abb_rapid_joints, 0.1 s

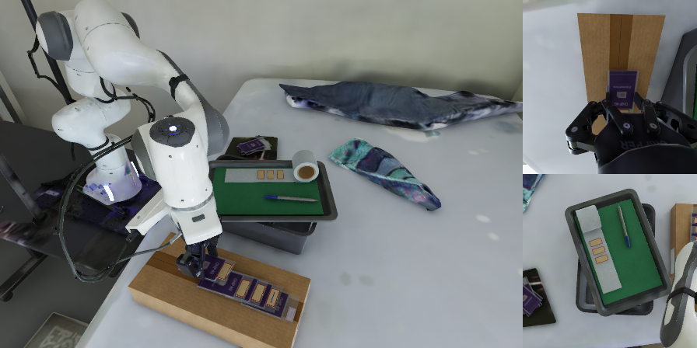R joints -11 19 -23 -101 10 122 -36, 563 -335 125, 4 -1 -100, 4 100 -1, 56. Camera 805 -671 714, -25 73 -64, 95 32 0
MoveAbsJ [-10.8,18.9,-22.6,-101.2,9.8,122.2,-36.1], vmax, fine, tool0;
g_MoveTo 55.9;

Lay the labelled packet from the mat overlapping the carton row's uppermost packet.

MoveAbsJ [-12.3,20.9,-22.0,-99.6,12.5,123.4,-38.6], vmax, fine, tool0;
g_MoveTo 45.2;
